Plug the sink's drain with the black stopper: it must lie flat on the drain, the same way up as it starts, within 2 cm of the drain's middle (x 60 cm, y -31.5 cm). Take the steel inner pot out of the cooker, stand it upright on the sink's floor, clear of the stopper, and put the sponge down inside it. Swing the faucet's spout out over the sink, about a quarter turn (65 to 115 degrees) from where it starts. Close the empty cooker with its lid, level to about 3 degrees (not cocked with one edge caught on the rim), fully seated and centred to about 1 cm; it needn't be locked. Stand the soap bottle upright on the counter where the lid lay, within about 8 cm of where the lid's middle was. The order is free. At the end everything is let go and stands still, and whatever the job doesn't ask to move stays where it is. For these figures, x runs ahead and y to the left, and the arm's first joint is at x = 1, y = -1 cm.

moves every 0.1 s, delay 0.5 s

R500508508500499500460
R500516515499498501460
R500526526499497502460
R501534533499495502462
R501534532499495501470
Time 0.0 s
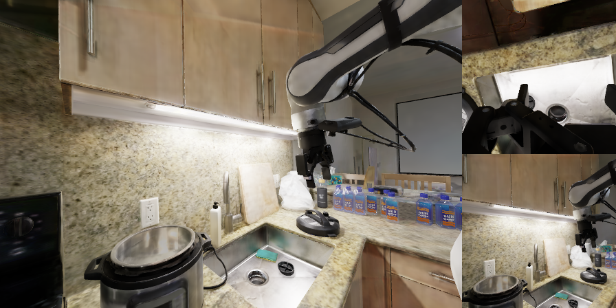C500 R570527370519598508417520448079e604459255

R501535534499495501479
R501535535499494501488
R502536537500494501500
R503527529500495500500
R503527530500495500500
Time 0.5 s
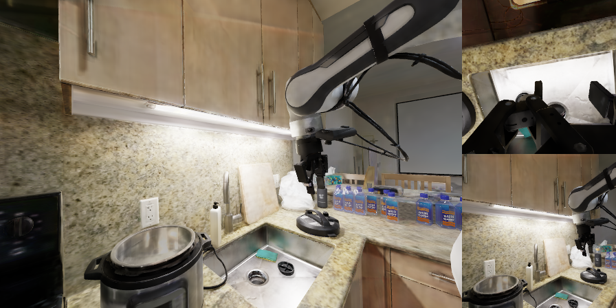C500 R570533376517598507417518447046e602456260

R502527533500495500500
R502529538500494501500
R502523532500495501500
R501525533499495501500
R500526535499495502500
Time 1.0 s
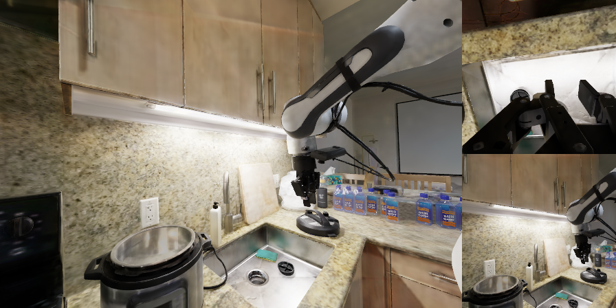C500 R569546387514599506419515443029e598452273

R498530538499495503500
R498524532499496502500
R499526533499496502500
R498527536499496502500
R498531539499495503500
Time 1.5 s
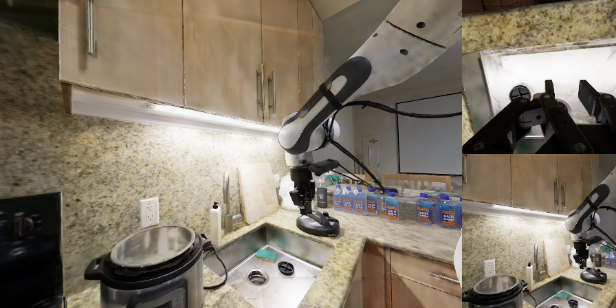C500 R570556396513599506423514438029e592449284

R499525533499496502500
R500527534499496501500
R499528537500496502500
R499531540500495502500
R500525533500496502500
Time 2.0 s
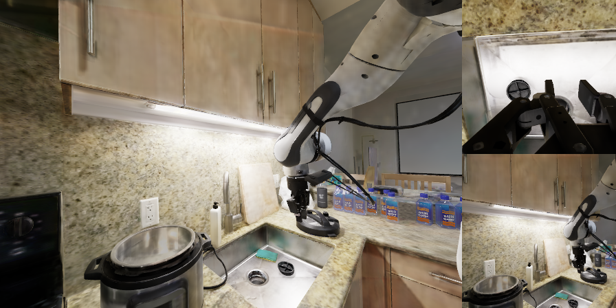C500 R570566406510599505425511435029e585449298

R502527535500496501500
R502529537500496502500
R503532541500495502500
R503526535500496502500
R502528536500496502500
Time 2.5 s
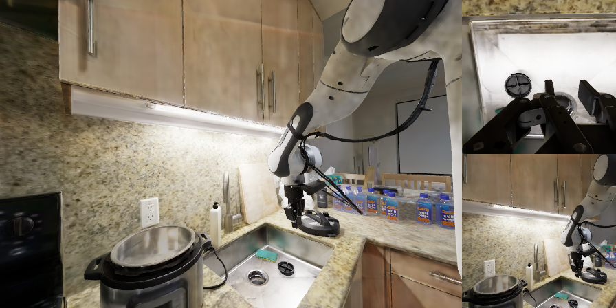C500 R569577416508600503428508431029e576452311

R501530538500496502500
R500533541500495503500
R501526534500496502500
R501529535500496502500
R500531536500496503500
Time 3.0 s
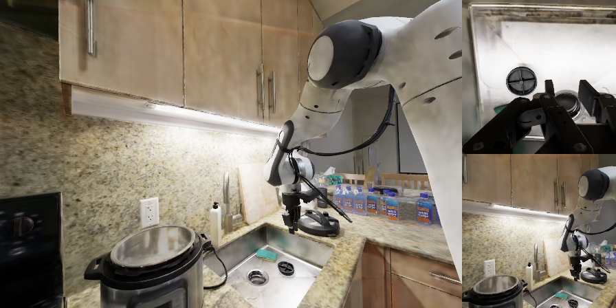C500 R569587426506600502431506428030e568458325

R499535540500496504500
R500528533501497503500
R500532532500497503500
R499535531500496503500
R498539532501496503500
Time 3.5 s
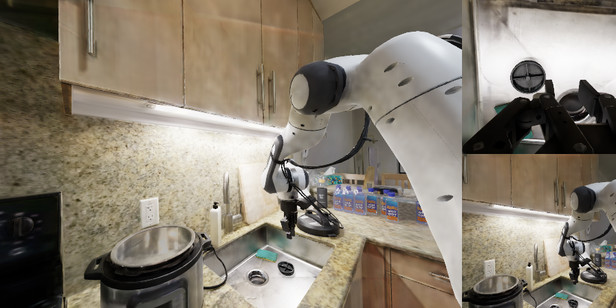C500 R570597435505600501434504425030e564467337

R499531527501497503500
R499535525501498503500
R499538524501498503500
R499541524501498503500
R499534521502498503500
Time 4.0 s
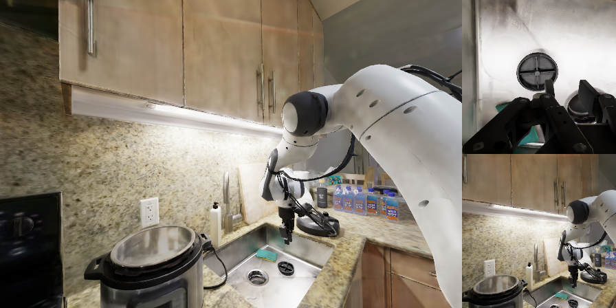C500 R569609444503600499437502422030e563477347

R499532518502498503500
R499528515502499503500
R498525513502499503500
R499522512502499503500
R499519511502499503500
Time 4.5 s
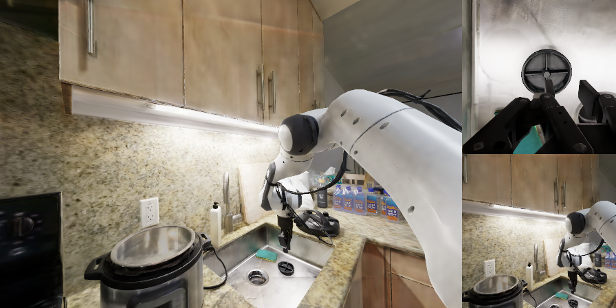C500 R569622450503600498439500421030e563487355

R499515510502500503500
R499512510502500503500
R498511509502500503500
R498510508502500503500
R498510508502499503500
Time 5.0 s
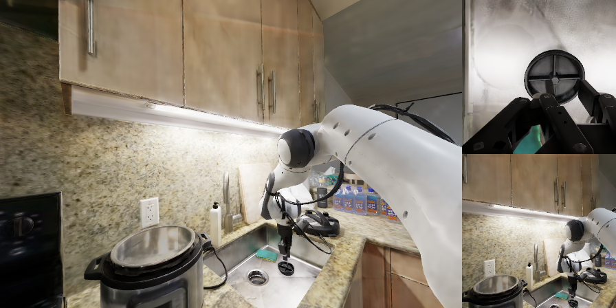C500 R570633452503600498440500420030e563495360

R499509507502499503500
R499506507502500503500
R499504507502500502500
R499502507502500502500
R499501507502500502500
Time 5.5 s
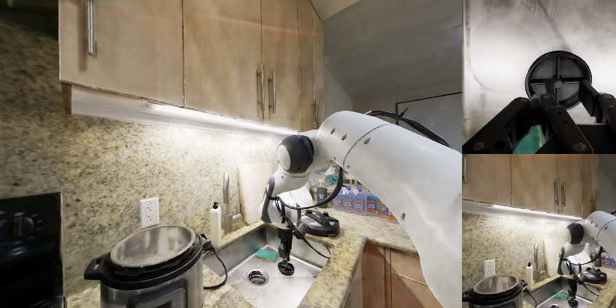C500 R569637453502600498440500420030e563499362

R499500507502500502500
R499500506502500502500
R499501505
R500501503
hold
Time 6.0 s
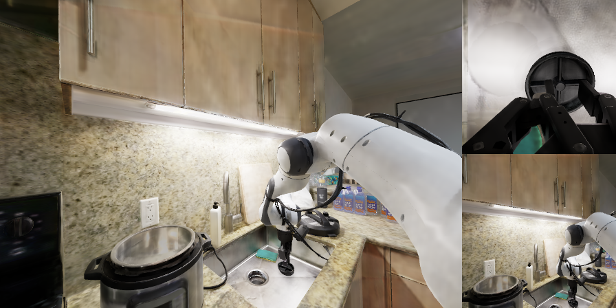C500 R570639453502600498440500420030e564500362

hold
hold
hold
hold
hold
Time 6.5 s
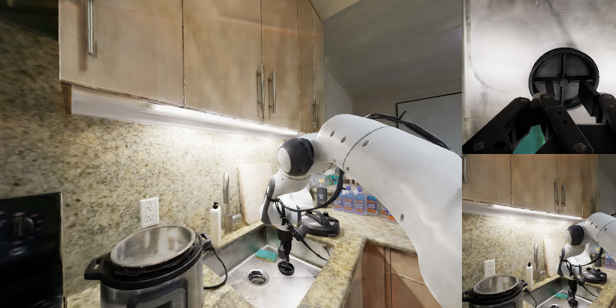C500 R569639454501600500440500420030e564501363

hold
R500503499
R500506499
R500506499
R500507500
R499508500
R499507501
R499508501
R500508501
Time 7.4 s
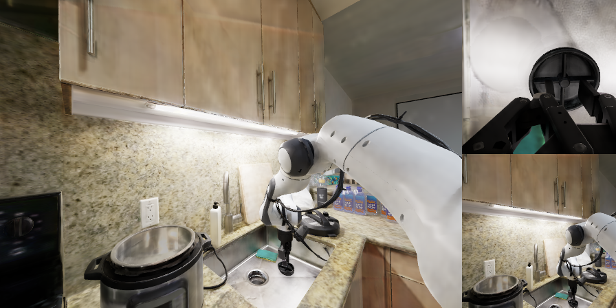C500 R569640454500600500440500420030e564501363

R500507501
R500507501
R500508501
R500507501
R500510501
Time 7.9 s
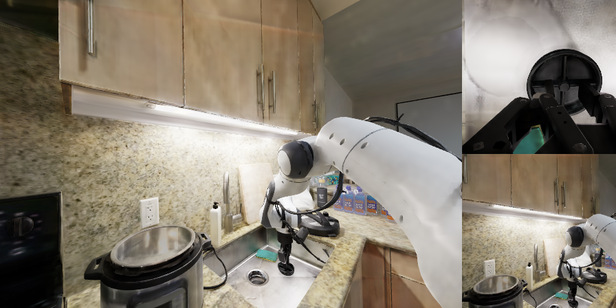C500 R569642454500600500440500420030e564503363

R500500500
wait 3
R500500500500500500471
R500500500500500500471
R500500500500500500473
R501501500500500500482
R502501499500500500488
